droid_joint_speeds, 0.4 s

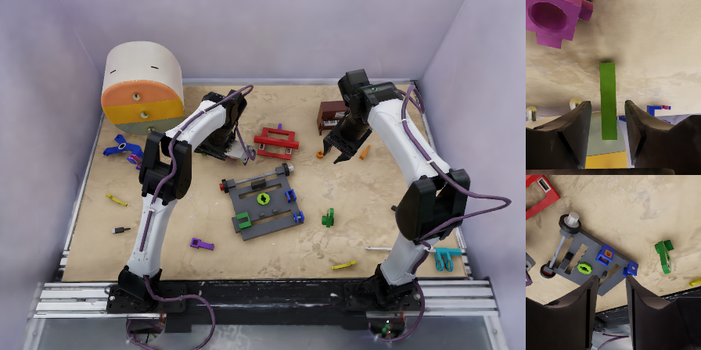R joints 15 101 97 -73 -1 55, 336 -182 183, 19 7 -98, -63 -76 -18, 29. L joints -24 138 117 -70 -20 84, 456 199 48, 11 32 -94, -95 32 -1, 36. Camera -162 13 966, 49 -1 -87, -1 -100 0

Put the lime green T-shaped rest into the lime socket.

[0.00, 0.00, 0.00, 0.00, 0.00, 0.00, 0.68, 0.00, 0.00, 0.00, 0.01, 0.00, 0.00, 0.59]
